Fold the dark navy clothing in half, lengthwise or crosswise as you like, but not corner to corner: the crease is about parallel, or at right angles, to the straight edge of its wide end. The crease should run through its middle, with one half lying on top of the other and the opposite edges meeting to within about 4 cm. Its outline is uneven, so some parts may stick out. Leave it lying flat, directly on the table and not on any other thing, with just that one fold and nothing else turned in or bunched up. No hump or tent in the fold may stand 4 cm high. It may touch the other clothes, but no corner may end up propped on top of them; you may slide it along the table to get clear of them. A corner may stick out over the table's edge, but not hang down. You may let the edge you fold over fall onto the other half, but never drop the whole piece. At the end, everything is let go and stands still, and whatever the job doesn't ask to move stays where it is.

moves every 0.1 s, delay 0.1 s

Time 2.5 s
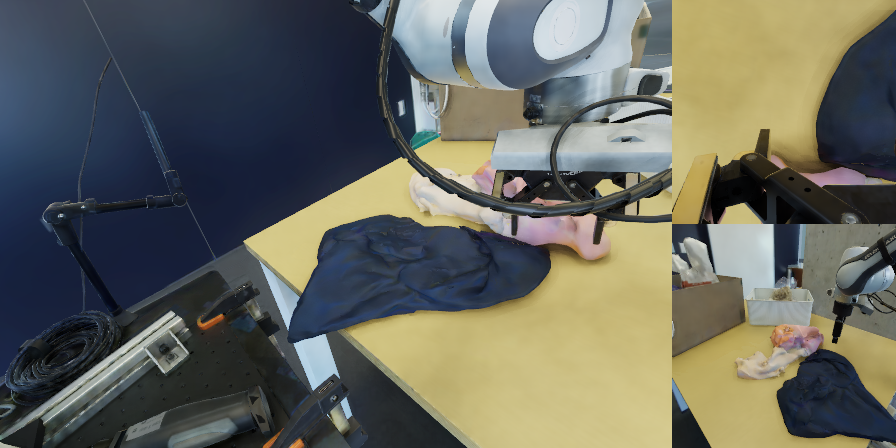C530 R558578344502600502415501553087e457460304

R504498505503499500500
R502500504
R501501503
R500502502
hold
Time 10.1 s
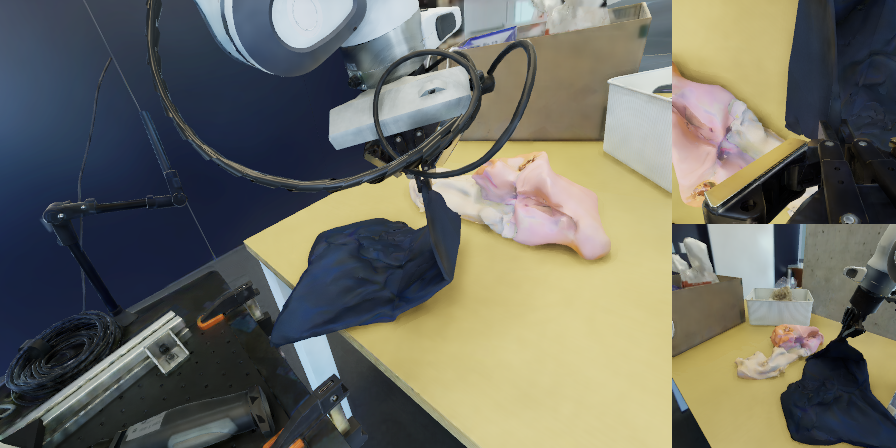C530 R518554360521595522404516523008e426427295

R469477520499494490493
R478478518500496492493
R477481518499497492493
R477484517499497492493
R472487520498496491493
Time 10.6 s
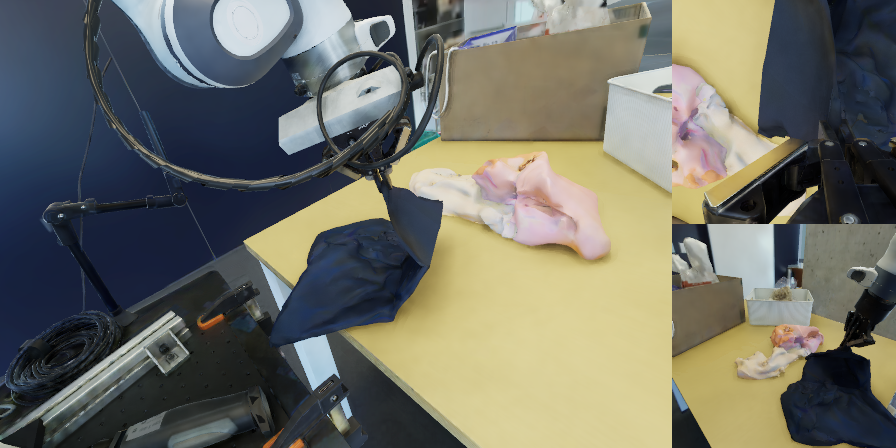C530 R504554364525595519404523514008e419423295

R481487518500498493493
R480490518500498493493
R481493519500498493493
R477497521499498492493
R485495519500499494493
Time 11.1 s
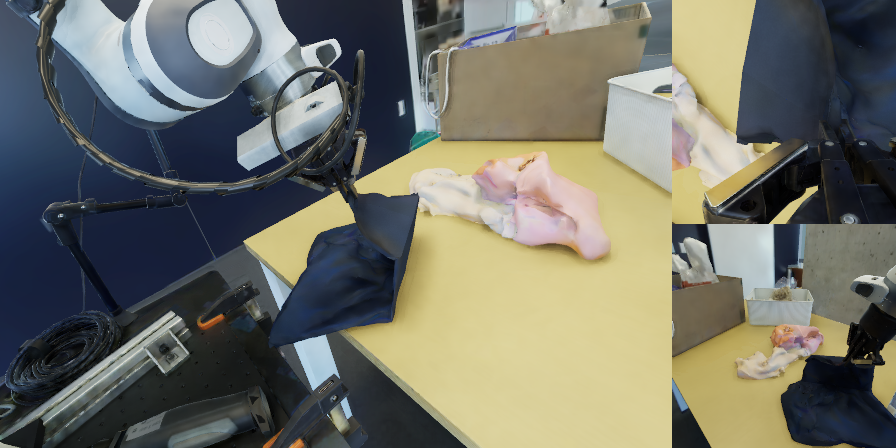C530 R490558367530594516405529506008e414422296

R486498520500499494493
R488502521500499494493
R485507522499499493493
R493505521500500495493
R495511522499500495493
